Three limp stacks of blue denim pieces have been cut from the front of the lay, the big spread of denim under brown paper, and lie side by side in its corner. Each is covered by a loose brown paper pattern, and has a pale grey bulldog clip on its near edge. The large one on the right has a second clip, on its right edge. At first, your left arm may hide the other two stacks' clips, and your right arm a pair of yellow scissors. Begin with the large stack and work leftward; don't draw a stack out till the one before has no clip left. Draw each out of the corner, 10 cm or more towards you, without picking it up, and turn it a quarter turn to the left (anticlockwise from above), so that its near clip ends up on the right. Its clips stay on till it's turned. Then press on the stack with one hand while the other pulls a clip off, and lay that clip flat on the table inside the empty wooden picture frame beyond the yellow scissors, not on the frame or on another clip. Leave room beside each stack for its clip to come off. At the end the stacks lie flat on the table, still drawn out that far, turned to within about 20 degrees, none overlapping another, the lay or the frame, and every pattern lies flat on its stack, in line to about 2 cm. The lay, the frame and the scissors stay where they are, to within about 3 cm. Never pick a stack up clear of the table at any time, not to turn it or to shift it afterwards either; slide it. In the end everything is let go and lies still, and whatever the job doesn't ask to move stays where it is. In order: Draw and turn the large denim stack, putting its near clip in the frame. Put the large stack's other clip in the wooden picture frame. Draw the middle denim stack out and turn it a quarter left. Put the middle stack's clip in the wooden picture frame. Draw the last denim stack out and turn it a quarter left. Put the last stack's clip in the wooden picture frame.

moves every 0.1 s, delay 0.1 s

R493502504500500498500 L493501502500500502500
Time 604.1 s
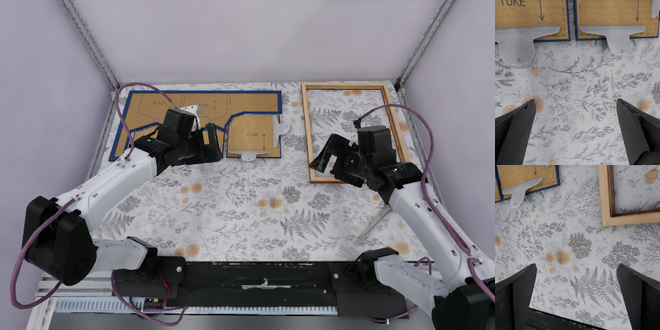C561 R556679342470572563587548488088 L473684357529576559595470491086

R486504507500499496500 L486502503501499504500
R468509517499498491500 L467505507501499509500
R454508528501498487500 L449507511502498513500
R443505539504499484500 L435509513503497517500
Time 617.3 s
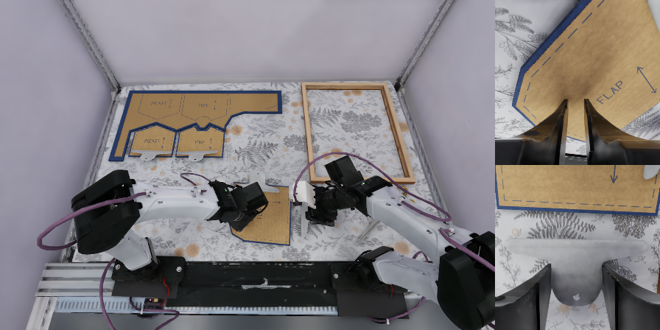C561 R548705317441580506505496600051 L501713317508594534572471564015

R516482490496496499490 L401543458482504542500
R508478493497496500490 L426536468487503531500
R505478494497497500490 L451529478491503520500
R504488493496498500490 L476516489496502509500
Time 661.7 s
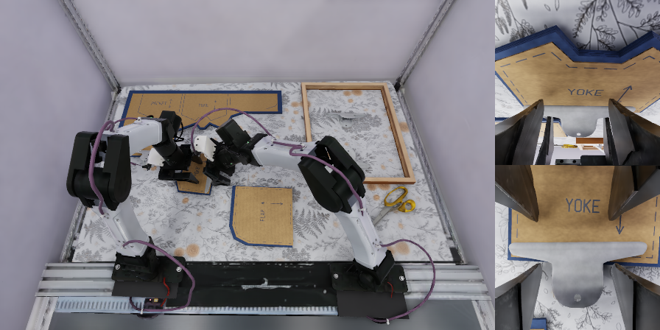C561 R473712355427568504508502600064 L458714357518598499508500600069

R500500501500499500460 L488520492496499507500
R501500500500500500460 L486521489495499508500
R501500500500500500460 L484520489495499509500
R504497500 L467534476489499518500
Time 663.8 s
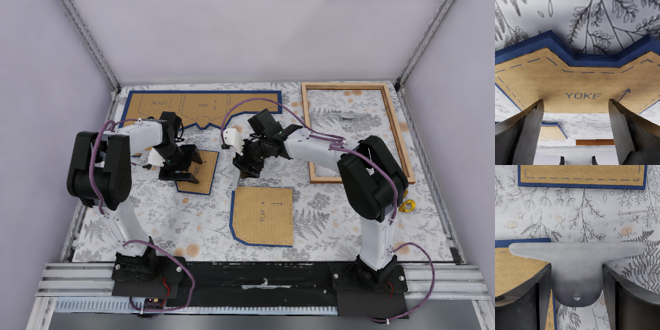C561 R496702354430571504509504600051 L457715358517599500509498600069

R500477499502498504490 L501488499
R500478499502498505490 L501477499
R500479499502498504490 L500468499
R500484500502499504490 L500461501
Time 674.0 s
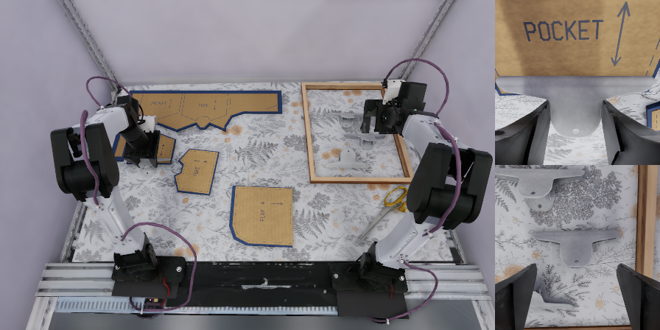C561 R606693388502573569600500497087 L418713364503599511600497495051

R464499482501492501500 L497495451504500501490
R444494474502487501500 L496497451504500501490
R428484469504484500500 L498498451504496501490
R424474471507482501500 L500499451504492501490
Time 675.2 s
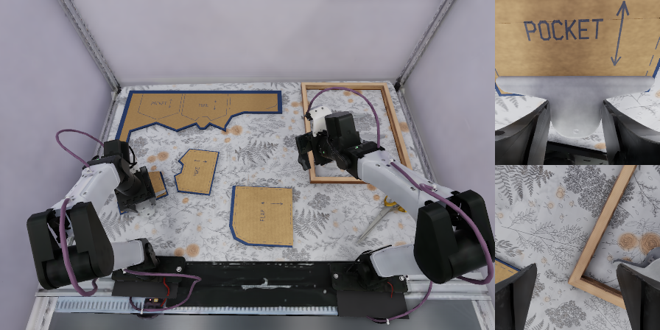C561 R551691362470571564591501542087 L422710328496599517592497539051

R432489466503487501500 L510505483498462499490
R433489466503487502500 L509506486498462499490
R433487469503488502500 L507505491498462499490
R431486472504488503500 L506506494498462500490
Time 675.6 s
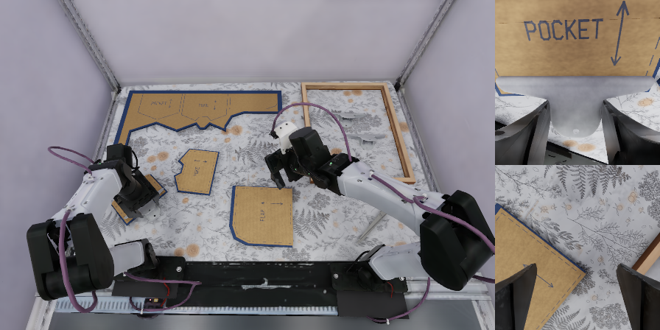C561 R528690348458571557581501559087 L424710325492599515573496568051

R427485474504488503500 L505505498498462500490
R426484475504487503500 L504505501498462500490
R426483475504487503500 L502504505498464500490
R425483474504487504500 L500502509499465500490
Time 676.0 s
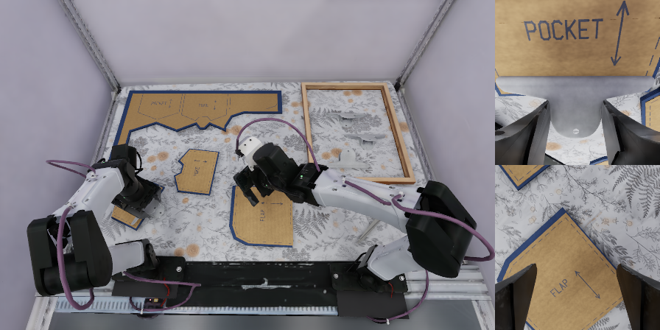C561 R503690335447570548568501574087 L426711326489599509542496591051

R427483474504487504500 L498499512500470501490
R427484473504487504500 L498498512500474502490
R436485477503489503500 L498501508500481502490
R445485480503490503500 L498505504500486502490
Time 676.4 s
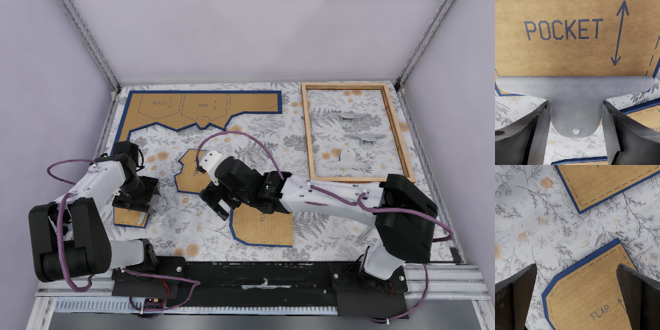C561 R481688325439568540555500584087 L426711330488599506515496599051

R462487487503493502500 L498508500500491502490
R475489491502495501500 L497509499500495502490
R488491496 L497508498
R494492498 L498508496
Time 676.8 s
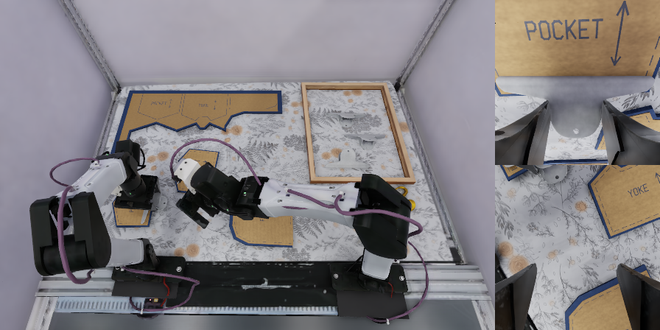C561 R469687320434566536548501588087 L426712331487599505506496600051

R498493499 L498507494
R498493499 L498506493
R498493499 L498506492
R498493499 L498506492
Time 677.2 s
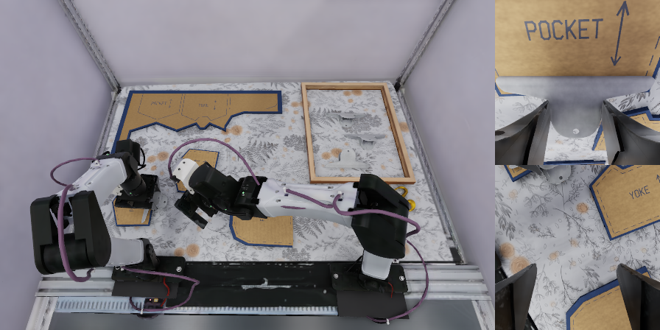C561 R468686320434566535548501588087 L426712332487599506505495600051

R499496499 L498506493
L499503495
L499501498
hold
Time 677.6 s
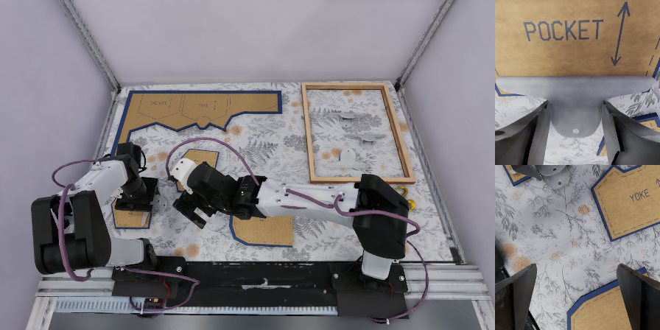C561 R467685320434566535547500588087 L426714330486599504505497600051

hold
hold
hold
L500499500500500500520
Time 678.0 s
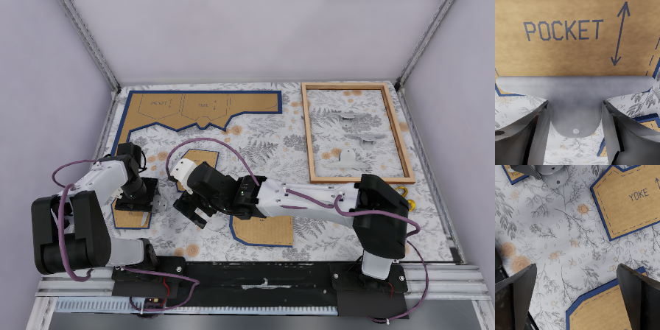C561 R468685320434566535547500588087 L425714330486599504505497600051

L500499500500500500520
L500500500500500500519
hold
hold
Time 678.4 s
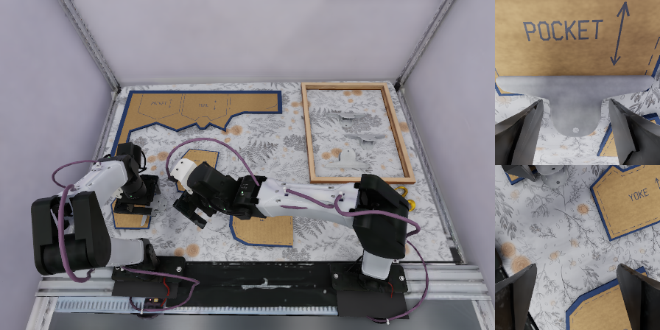C561 R468685320434566535547500588087 L425714330485599504505497600069

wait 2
L500494500
L501489500
R492501502500498501500 L496477500498506498500
R485503503500495501500 L492465502497511496500
R467509508500487502500 L482469504495524491500
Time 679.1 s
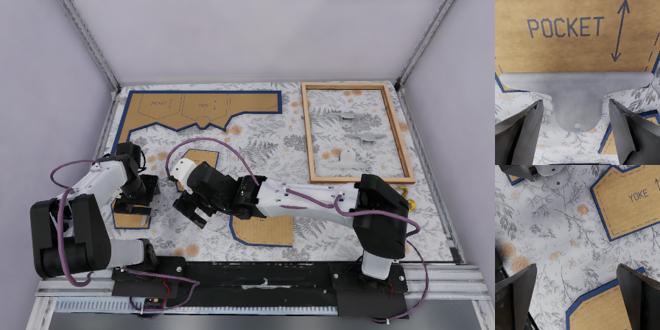C561 R467685320434566535547500588087 L426713329485599504506497600069

R453517510500479502500 L476479502492534486500
R441523512499473502500 L474493496488543482500
R438524513499469502500 L477499495487549480500
R442523514499471502500 L478501498490551479500
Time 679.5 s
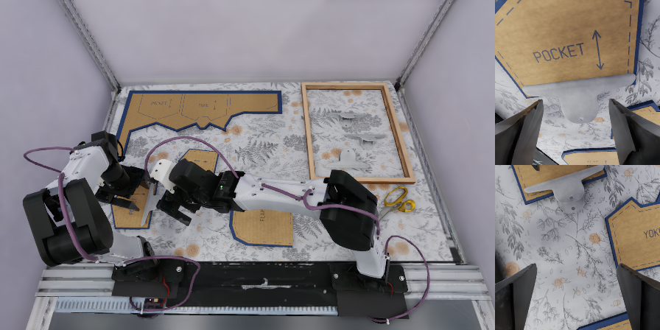C561 R451689323428565525532499595087 L416707331495600498530503595069

R449522510499474502500 L477500500492551479500
R463524504498481500500 L484506500495540483500
R474525500497486498500 L491510499497529487500
R487522498496491497500 L499509498499518490500
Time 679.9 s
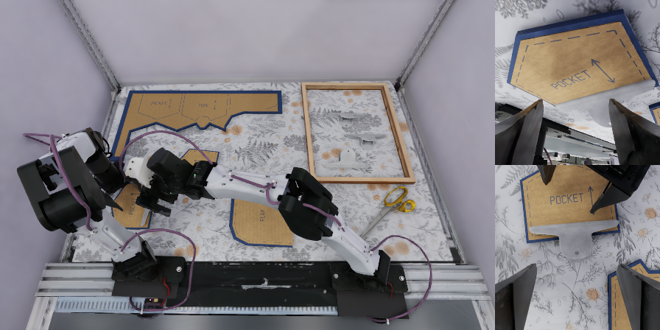C561 R434693327422561512513498599087 L409709332507599489563505577069

R493518498496494497500 L500506500501510493500
R500513497496496498500 L501504502502505495500
R502509497497496498500 L501502503502502496500
R503508497497497498500 L502502502502501496500
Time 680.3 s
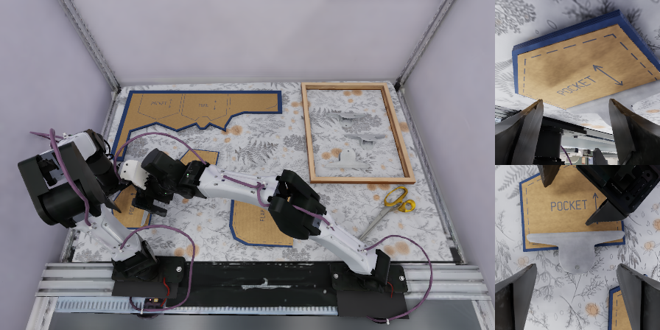C561 R430697328422562508508498600087 L409711330509599485574503567069

R503508497497497498500 L502502501501501495500
R503508497497497499500 L503501501501500495500
R503509497496497499500 L503501501501500495500
R503509497497498498500 L503501501500500496500
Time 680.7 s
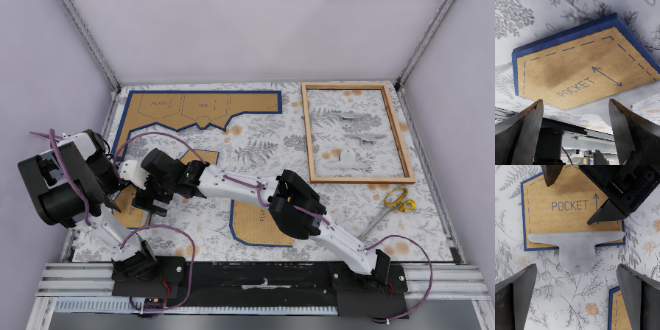C561 R430697328422562507507498600087 L409711331510599487575501567069

R503509499497498498500 L502501501
R504507501
R502503502
R501497503 L499498501
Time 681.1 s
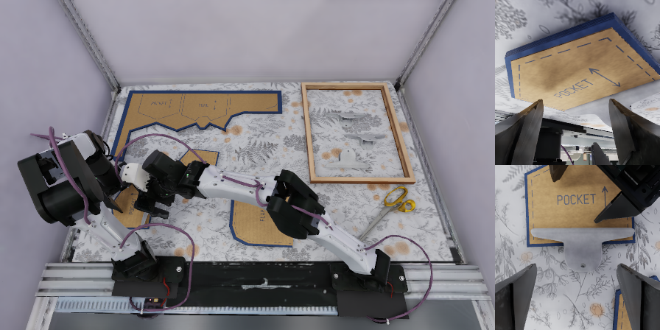C561 R431700326423564503505501600087 L409712331513598486575499566069

R499494502 L499498501
R498495500 L499498501
R498495500 L499498501
R498495500 L499498501
R498495500 L499498501
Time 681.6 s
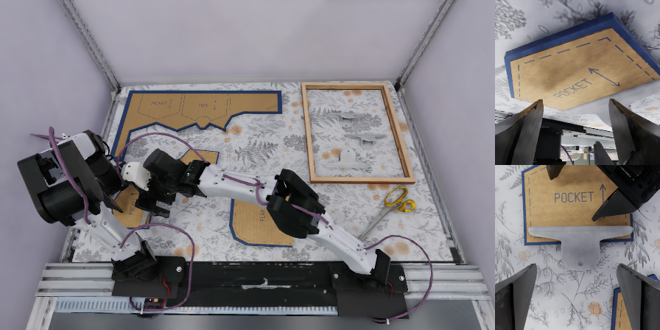C561 R431700327423564503505502600087 L409712331513598487575499566069

R499496500
R500498499
hold
hold
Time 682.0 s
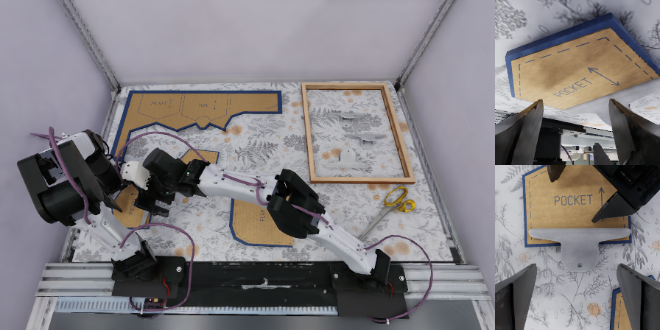C561 R431699327423563503505501600087 L409712331513598487575499566069

R498503500 L500503500
R496506501 L500506500
R493516502 L500508500
R490527503 L500510500
R491538502 L500510500
R492543501 L501509499
R493534500 L501507498
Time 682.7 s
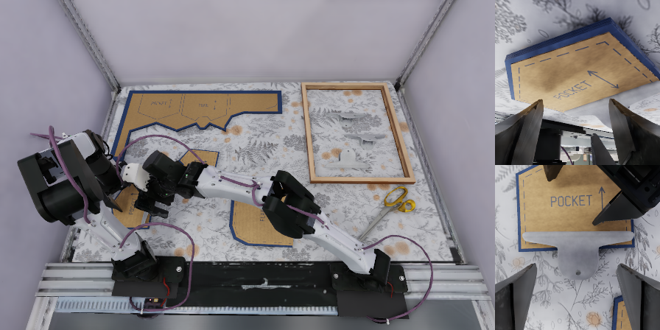C561 R429705328423564503505502600087 L409712332513598487575499566069

R493524501 L502507498
R494515501 L502506497
R494512500 L502506497
R493510500 L502506497
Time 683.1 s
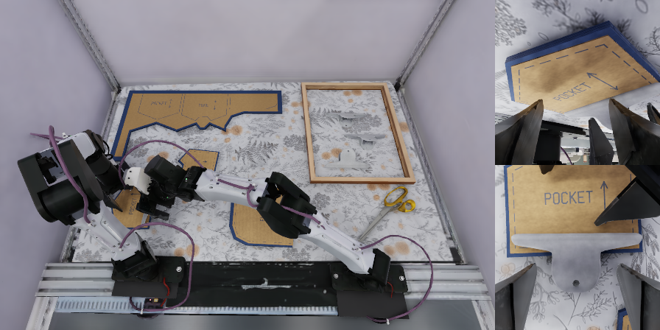C561 R428710328423564503505502600087 L409713332513598488575499566069

R491507500 L502505496
R492505501 L501503498
R496505500
R500508499
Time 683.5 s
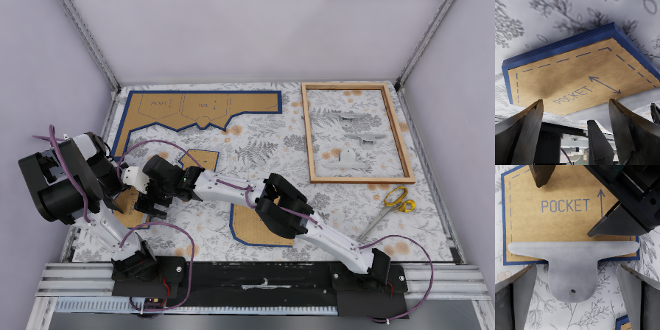C561 R426710329422562503505501600087 L409714331513598487575499566069

R501510498
R501511498
R501511498
R501510498
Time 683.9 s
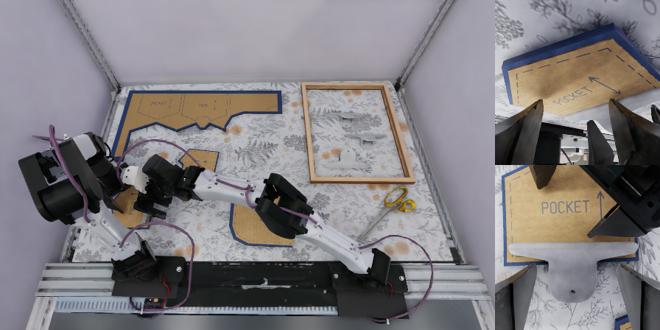C561 R425710330422562503505501600087 L409714331513598487575499566069

R501507499
R500502499
hold
R499498500
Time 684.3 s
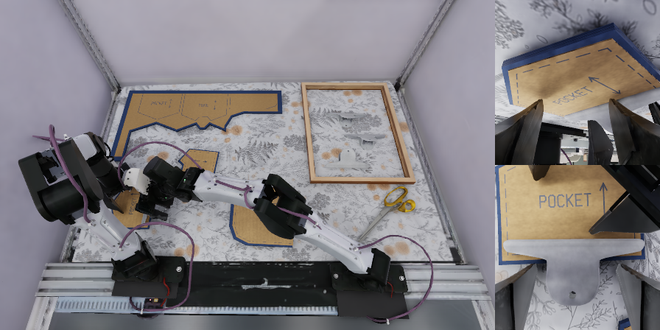C561 R426713329423564503505502600087 L409714331513598487575499566069

R498498500
R498498499
R499498499
hold
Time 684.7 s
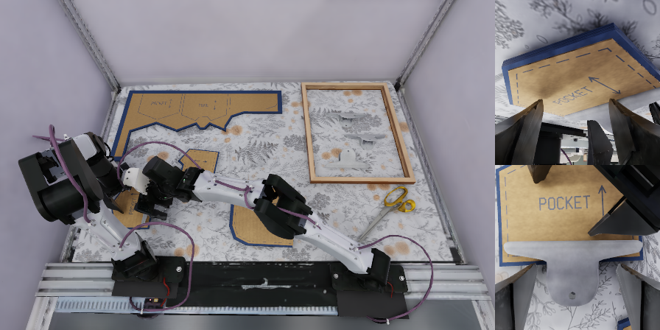C561 R426712329423563504506501600087 L409714331513598487575499566069

hold
hold
hold
R501501498500500500460 L497502500
R500501496500500500460 L493505500
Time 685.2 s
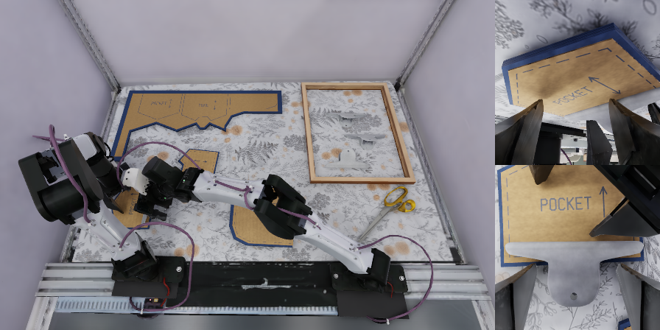C561 R425712329423563504505501600081 L409714331513598487575499567069

R500501496500500500460 L489510503501500502500
R500501497500500500460 L486514507503501504500
R501501497500500500460 L486513510504502506500
R501501497500500500460 L485514509503502507500
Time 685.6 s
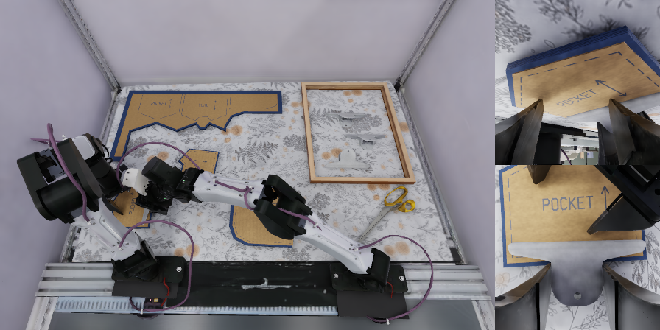C561 R425712329423563504506501600051 L409715330515598486573498568069

R504498497 L473523517506503513500
R507495496 L461532524509503519500
R516493496 L458534526510503520500
R525490495 L455536528511503522500
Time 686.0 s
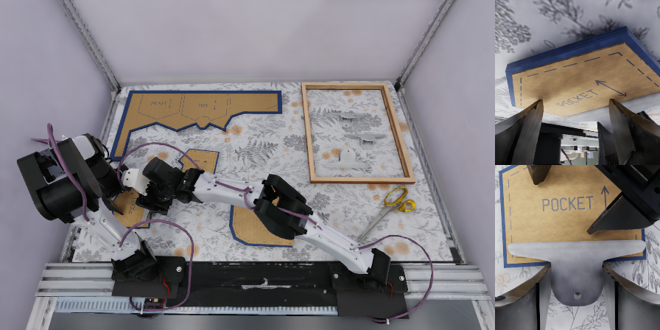C561 R425712329422562504506501600051 L409715330515598486573498568069

R536487495 L455535528511503522500
R543483496499499496490 L455535528511503522500
R546480497499499496490 L455534528511503522500
R545477497499498497490 L455534528511503522500
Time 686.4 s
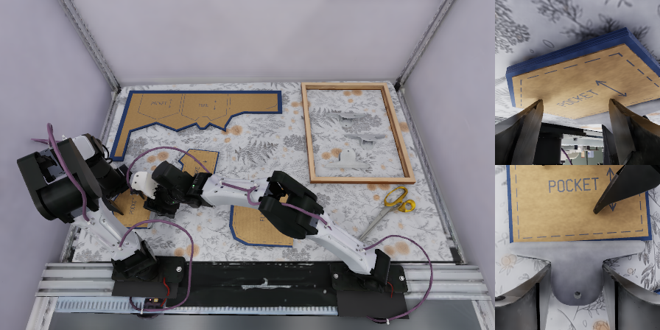C561 R432712326422562505506500600051 L409715330515598486574498568070

R537468502 L454534529511503522500
R526457506501498503490 L454534529511503522500
R514451507501498505490 L464527523509503518500
R509450505501498505490 L474519517507502513500
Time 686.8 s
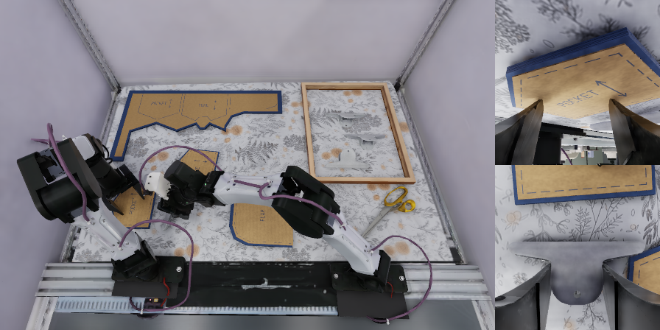C561 R443710325426567504507502600051 L409715330515598486574498568070

R505459503501498505490 L484511511505502508500
R504468503501498504490 L494505504501502503500
R503473504501498504490 L495502503501502502500
R502474504501498504490 L497499502
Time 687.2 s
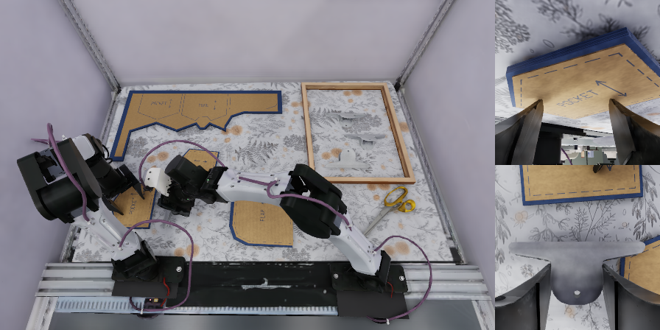C561 R445705325425566504507501600051 L409715330515598486574498568070

R502474504501498505490 L497488502
R501473505501498505490 L496478504
R501474505501498505490 L496469504
R501481504501498504490 L495461505502501502500
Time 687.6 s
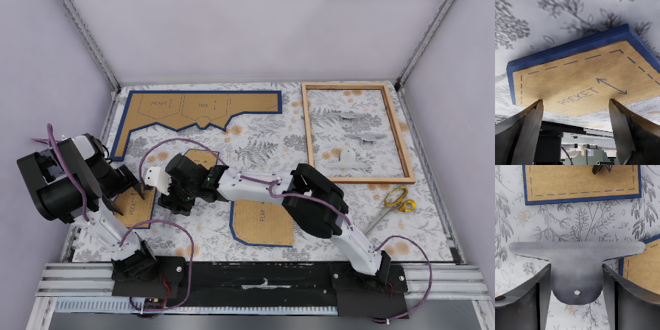C561 R445702325424565504506502600051 L409714330516598485574498568070

R500491502 L495467506502501503500
L496477503502501502500
R499507498 L498487501
R500507498 L498491501
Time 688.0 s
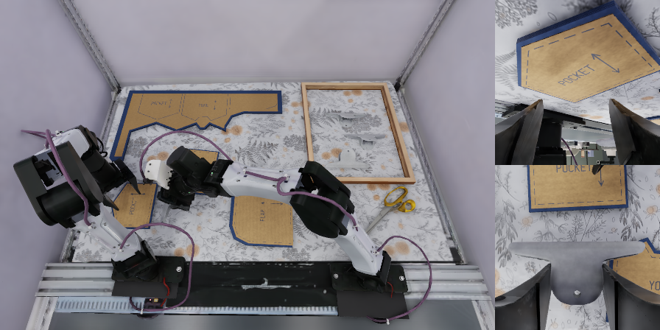C561 R445696326422562503505501600051 L408707331515598486574498568070

R500507499 L497492503502501502500
R500507499 L496492503502501503500
R500507499 L496492504502501503500
R500507499 L496493504502501502500
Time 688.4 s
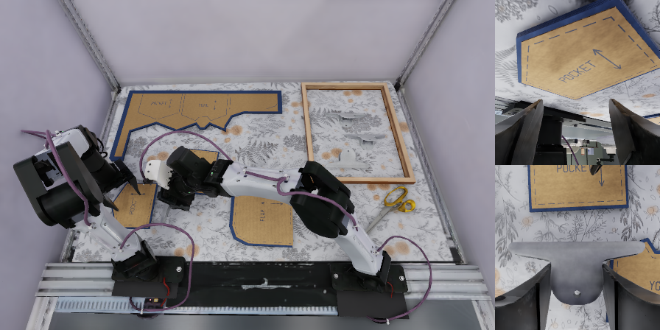C561 R445696326422562503505501600051 L408706330515598486574498568070

R500507499 L497496503
R500507499
R500506499
R500506500
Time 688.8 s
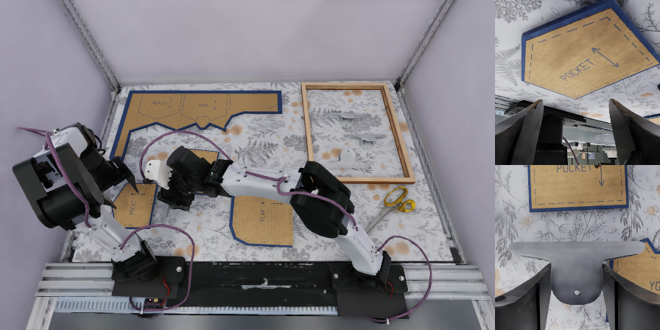C561 R445696326422562503505501600051 L408705331514598487574498567070

R500506500
R500506500
R500505500
R500503500
hold
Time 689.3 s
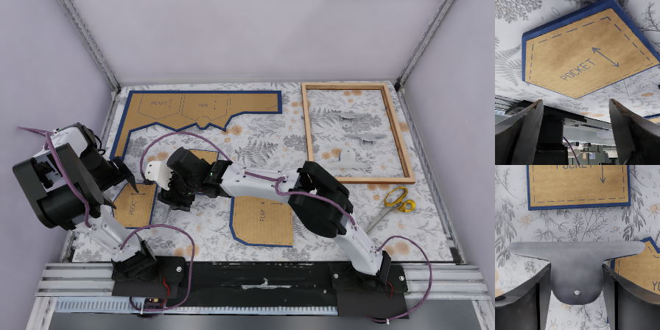C561 R445698326422563503505501600051 L407705331514598487574498567070

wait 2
R502491501
R505484501
R523478512500506500490
R540472524500510500490
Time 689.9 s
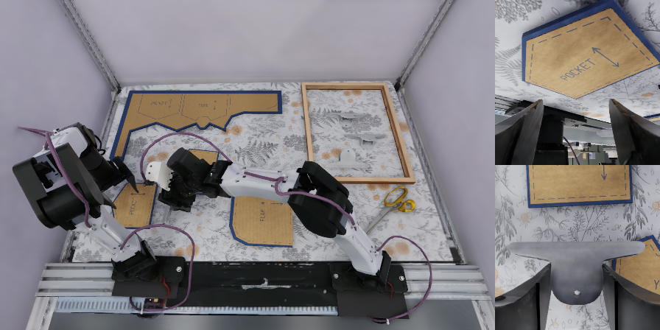C561 R446699326423564502505502600051 L407705331514598487574498567070

R559470540501516501490
R569466553502521503490
R571467558503523504490
R568471556504524505490
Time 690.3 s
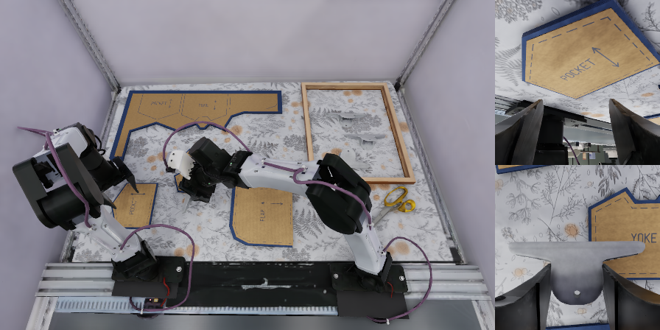C561 R463698336427568510517504598051 L407705331514598487574498567070

R565476554504523505490
R566478552504523504490
R566478553504523504490
R567477554504523504490
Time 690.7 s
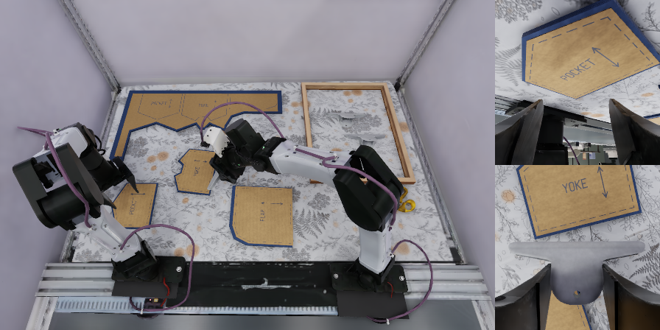C561 R485697352432569526539503592051 L407705331514598487574498567070

R568477553505523504490
R568478552505523503490
R569480551504522503490
R569480551504522502490
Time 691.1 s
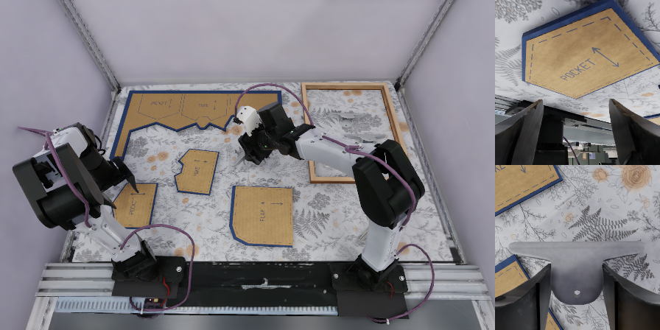C561 R506695369439568541558503581051 L407705331514598487574498567070

R570481550504522502490
R569481549504522502490
R568481550504522501490
R568481553504522501490
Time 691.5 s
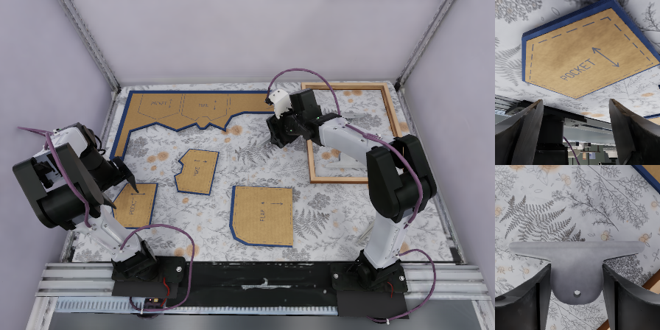C561 R525695382448568552572503569051 L407705331514598487574498567070

R568484555503522500490
R570492553500523500490
R572497549499523499490
R572498547498523499490
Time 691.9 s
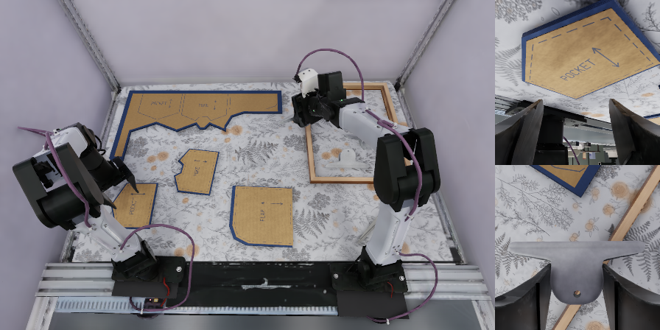C561 R545691399460566564585501552051 L407705331514598487574498567070

R572496547499523499490
R573494548499523500490
R573494547499523500490
R574495546499524500490
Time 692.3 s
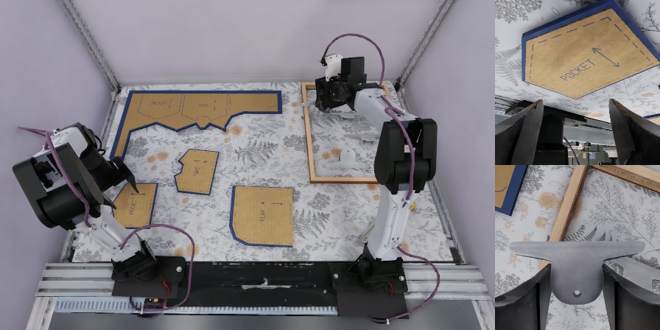C561 R569691417477566571595501531051 L407705331514598487574498567070

R574497544498524499490
R573499542498524499490
R562514533498521499490
R551528523498518500490
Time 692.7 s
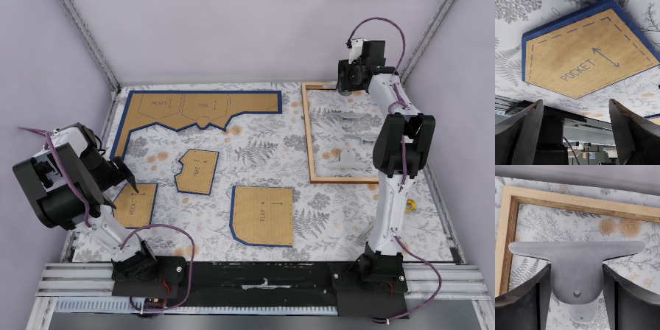C561 R590691434492565576599500511051 L407705331514598487574498567070

R532542508496512500490
R518545503496508500490
R509534502499505500490
R507525504502504500490
